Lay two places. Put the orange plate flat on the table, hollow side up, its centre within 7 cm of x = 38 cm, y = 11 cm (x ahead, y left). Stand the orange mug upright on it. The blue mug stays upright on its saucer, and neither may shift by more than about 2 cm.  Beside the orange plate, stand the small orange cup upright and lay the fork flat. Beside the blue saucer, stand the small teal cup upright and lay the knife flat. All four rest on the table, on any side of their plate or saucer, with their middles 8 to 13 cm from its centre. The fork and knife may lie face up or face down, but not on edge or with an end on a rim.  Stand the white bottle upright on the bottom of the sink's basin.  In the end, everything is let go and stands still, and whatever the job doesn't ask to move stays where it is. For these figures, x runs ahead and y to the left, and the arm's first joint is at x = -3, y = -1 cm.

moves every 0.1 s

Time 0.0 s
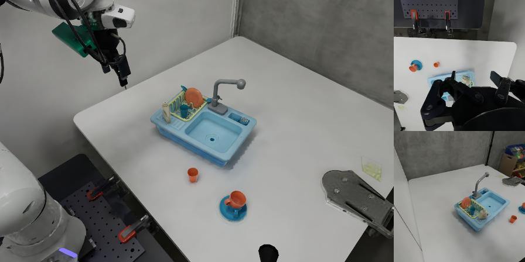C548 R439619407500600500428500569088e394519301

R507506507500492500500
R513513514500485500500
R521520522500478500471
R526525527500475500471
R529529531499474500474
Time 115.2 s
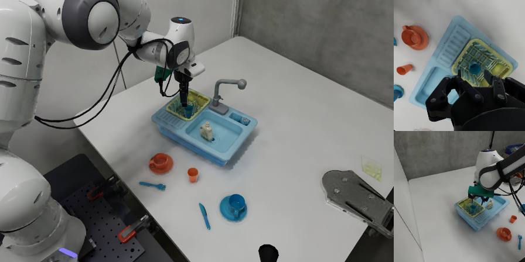C548 R487681456501600501500499600062e439551368

R504513517
R504513517
R503513514
R502513511
R501513508
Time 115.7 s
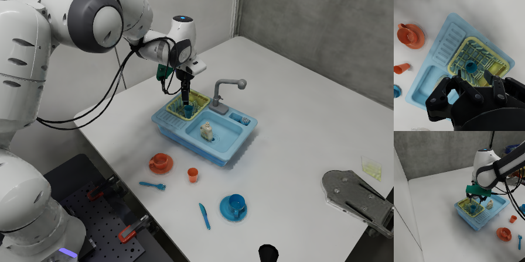C548 R488681459501600501500499600062e440553370

R500512507
R499511506
R499508505
R499504503
hold
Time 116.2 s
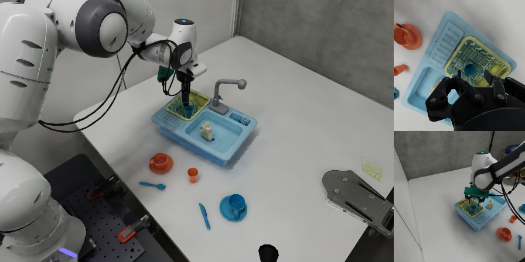C548 R488685461500600500500500600062e441556372

R500498499
R500497498
R499497498
R499498498
R499498498
R499498498
R499498498
R499498498
R499498498
R499498498
R499499498
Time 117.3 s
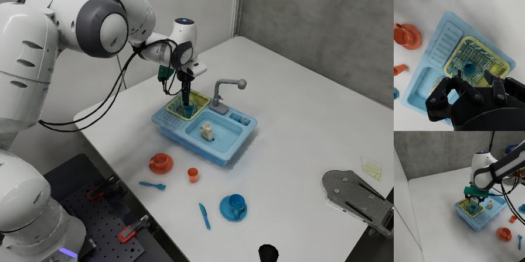C548 R488685461500600500500500600062e441556372

R499499498
R499500498
R499500498
hold
hold
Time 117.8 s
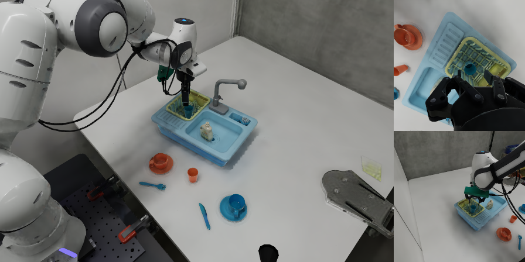C548 R488684461499600499500501600062e441556372

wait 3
R503512501
R505522501
R506529501
R507529503
R507528505
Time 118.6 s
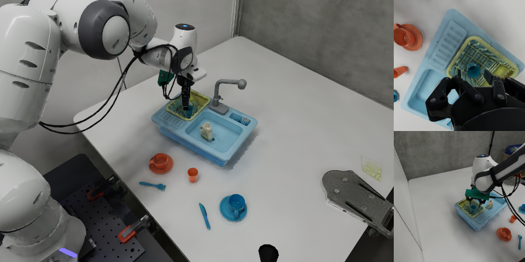C548 R488690459499600498501502600062e442558372

R506525507
R506522509
R506519510
R507518510
R507518511
